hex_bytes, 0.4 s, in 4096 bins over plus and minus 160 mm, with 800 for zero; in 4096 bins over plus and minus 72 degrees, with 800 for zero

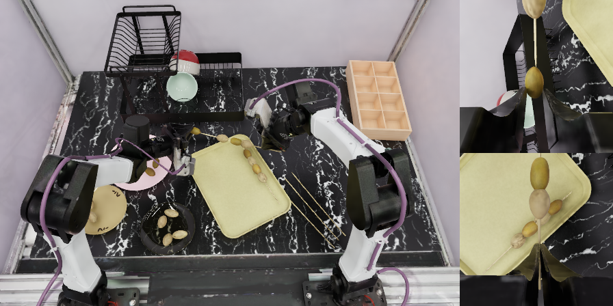R 87 827 538, -66 72 19, 26 -1 96, 2. L -126 835 593, 82 32 48, -14 92 -38, 19. Camera 956, -1 85 53, 100 1 0

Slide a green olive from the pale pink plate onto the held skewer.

800800800800800800FFF8647E584F8068017FCCE2
